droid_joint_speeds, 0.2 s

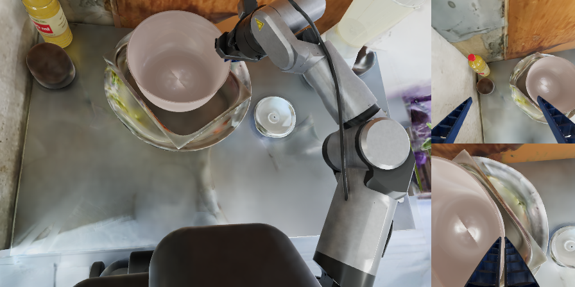R joints -101 -49 76 -58 85 -76 124, 566 -149 229, 29 13 -95, 2 -99 -13, 4. L joints 24 164 39 -53 -30 -71 -93, 540 215 510, 58 -9 -81, -16 -99 0, 101. Camera 150 39 880, 27 -21 -94, -5 -98 20

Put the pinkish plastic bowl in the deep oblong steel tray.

[0.25, -0.04, 0.09, -0.26, 0.15, 0.33, 0.16, 1.00, 0.00, 0.00, 0.00, 0.00, 0.00, 0.00, 0.00, 0.00]
